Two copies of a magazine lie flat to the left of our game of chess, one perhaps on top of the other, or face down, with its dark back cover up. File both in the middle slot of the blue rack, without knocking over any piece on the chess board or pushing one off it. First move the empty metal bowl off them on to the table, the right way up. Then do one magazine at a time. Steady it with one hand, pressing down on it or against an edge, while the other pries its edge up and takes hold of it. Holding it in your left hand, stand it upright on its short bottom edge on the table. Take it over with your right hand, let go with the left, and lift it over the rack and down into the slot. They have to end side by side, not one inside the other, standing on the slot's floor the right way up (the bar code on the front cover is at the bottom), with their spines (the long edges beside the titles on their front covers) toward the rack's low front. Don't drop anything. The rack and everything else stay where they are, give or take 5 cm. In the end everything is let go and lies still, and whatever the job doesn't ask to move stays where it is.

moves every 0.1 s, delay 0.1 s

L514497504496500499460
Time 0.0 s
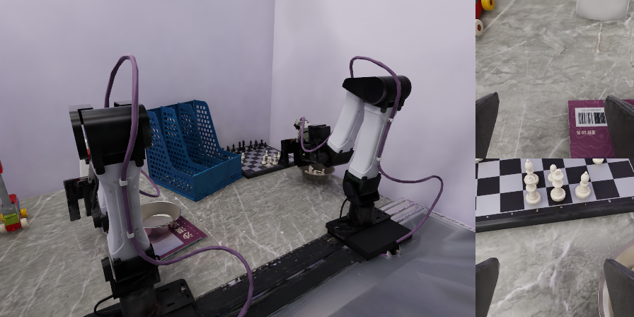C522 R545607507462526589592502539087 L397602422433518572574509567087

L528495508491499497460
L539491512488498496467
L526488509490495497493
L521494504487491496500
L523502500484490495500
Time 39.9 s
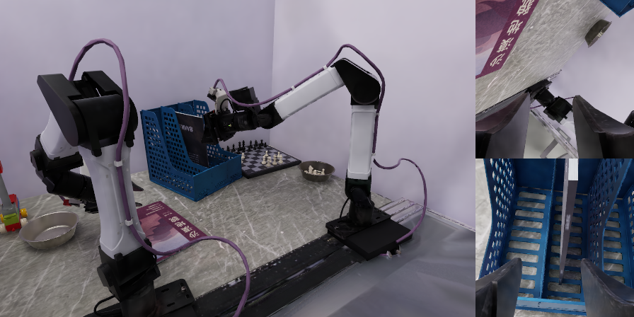C522 R469578482423529557556490582049 L429599420548561563498429570036

R495530458495480484500 L497508491507501507500
R496527463495482486500 L499507491507501506500
R493529458495480485500 L498506491507501506500
R491530457495479484500 L498506491508501507500
R492527463495482486500 L499505492507501505500
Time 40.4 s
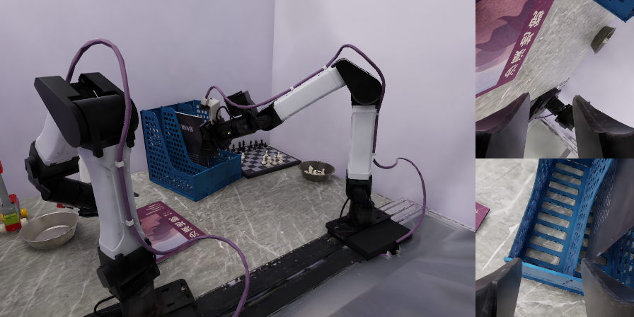C522 R467585471418540542539485591049 L426602418544561567503425566036

R490527460495480485500 L499505492508501506500
R490525458495479485500 L498505493509501506500
R491520464495482487500 L500505493508501505500
R490523460495480486500 L500504493509501505500
R492526458494479485500 L499504493510501506500
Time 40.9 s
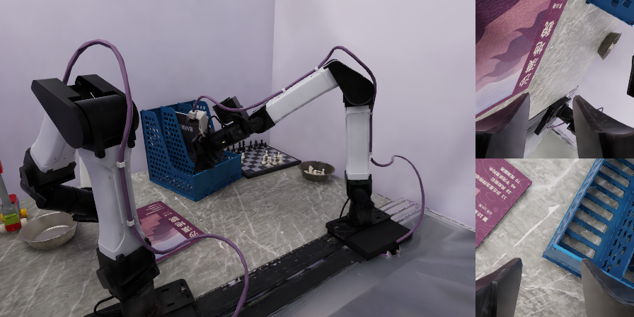C522 R463593459418552524518483597049 L424604415539560570508422562036

R494522464495482487500 L500503494509501505500
R494524459494481485500 L499503493510501505500
R495525456494479484500 L499503493510502506500
R496520463495482486500 L501503494509501505500
R497524459494480485500 L501504493509501505500
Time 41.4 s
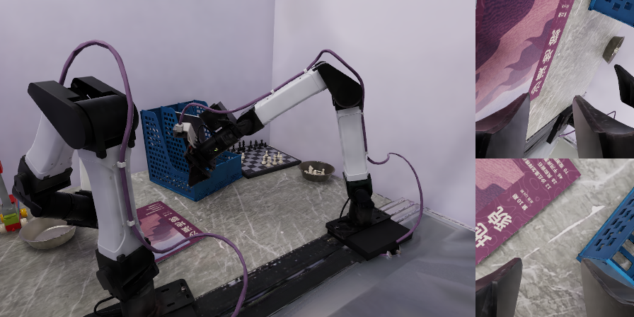C522 R457600446423563506494484599049 L421607413534557575514418556036

R499527457494479484500 L501505493510502506500
R499522463494482486500 L501503494509501505500
R499524458494481485500 L500504494510502506500
R500525455494479483500 L500504494510502506500
R501519462494482485500 L501503495509502505500
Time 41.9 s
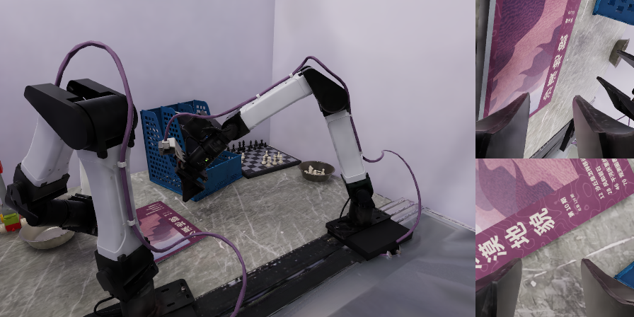C522 R454607437431572492476487596049 L419608411531555578520416551036

R502523460494481484500 L500505494509501504500
R507526461494482483500 L501507494509501504500
R507522468494485486500 L502506494508501503500
R509525471494487487500 L500511492510501505500
R514525477494490489500 L498512492512502507500
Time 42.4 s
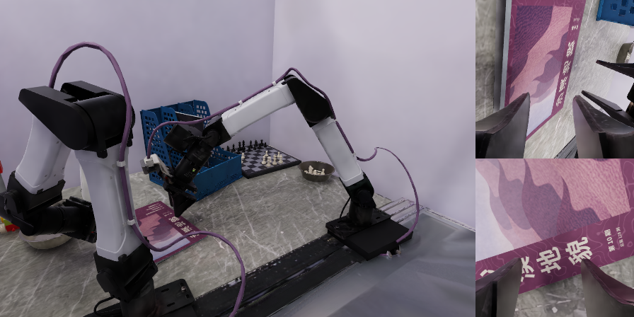C522 R449614426442579480458492591049 L416610409526551582526415545036

R511523481495492491500 L497515491513502508500
R509516484495494493500 L501510494511502506500
R508514485495495494500 L505509498509502504500
R507511487495496495500 L508508501507502502500
R507511488495496496500 L509510502505502501500
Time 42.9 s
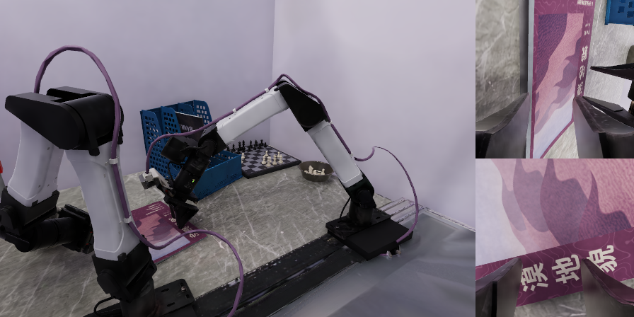C522 R451621424448582477453495588049 L413615407522547586534414538036

R506512488495496496500 L509510502504501500500
R507513488495497496500 L509509503504501500500
R508515489495497496500 L510509503504501499500
R509516489495497496500 L511509503504501498500
R510515488495497495500 L511506502503501497500
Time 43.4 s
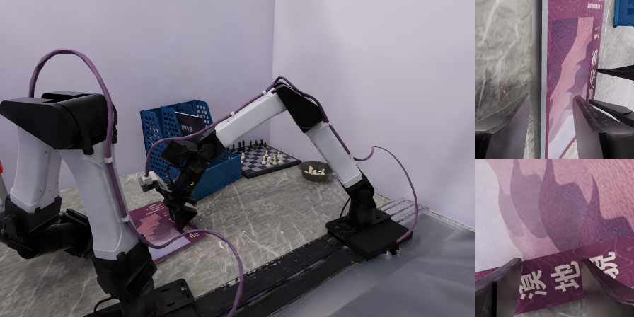C522 R450623424447582477453495588049 L412619407521546586536414537036

R512514488495497494500 L511503502503501497500
R513513488495497494500 L511500502503501497500
R514512488495497494500 L512499501503501496500
R513510488495497494500 L513499501503501495500
R514511488495497494500 L513499500503501495500
